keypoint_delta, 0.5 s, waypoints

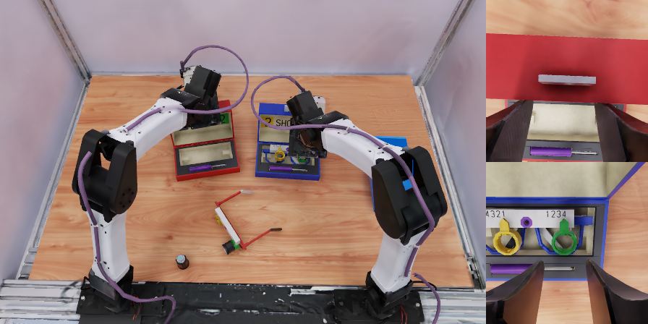R 155 864 567, 5 85 52, 100 -1 -8, 44. L -139 830 655, -13 75 65, 98 0 19, 62. Camera 942, -2 85 53, 100 2 0

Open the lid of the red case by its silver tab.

R500500500496500500505500499 L497493504506504497497501499
